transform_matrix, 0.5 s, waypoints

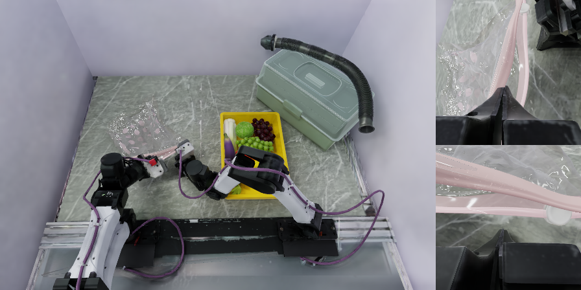R 283 159 17, 77 60 -19, 61 -79 -3, 0. L 237 230 113, 73 -57 -37, -65 -43 -63, 2. Camera -206 22 942, 51 -2 -86, -2 -100 1
right matrix: 0.171 0.611 0.773 0.283 0.094 -0.791 0.605 0.159 0.981 -0.031 -0.193 0.017; gripper: 0.000
left matrix: -0.201 -0.649 0.734 0.237 -0.699 -0.430 -0.571 0.230 0.686 -0.628 -0.367 0.113; gripper: 0.002

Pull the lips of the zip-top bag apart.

right matrix: 0.191 0.602 0.775 0.285 0.152 -0.798 0.583 0.149 0.970 0.006 -0.244 -0.003
left matrix: -0.171 -0.605 0.778 0.228 -0.752 -0.430 -0.500 0.235 0.637 -0.670 -0.381 0.111; gripper: 0.000
